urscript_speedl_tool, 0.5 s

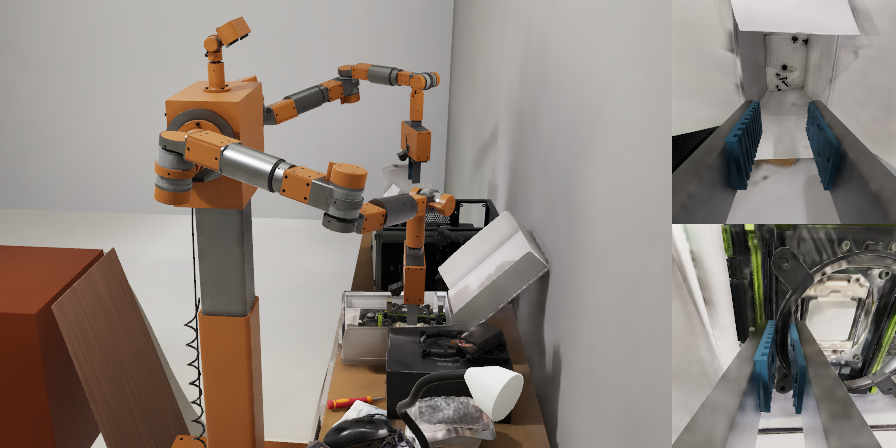R 173 784 1526, 0 100 0, 8 0 100, 9. L 239 646 2189, 0 100 1, -21 -1 98, 30. Camera 862, 0 34 94, 100 0 0

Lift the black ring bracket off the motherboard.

speedl(in_tool([0.034, 0.046, -0.049, -0.35, -0.01, 0.00]), a=5) # right
rq_move(255) # right
speedl(in_tool([0.000, 0.000, 0.000, 0.00, 0.00, 0.00]), a=5) # left
rq_move(168) # left
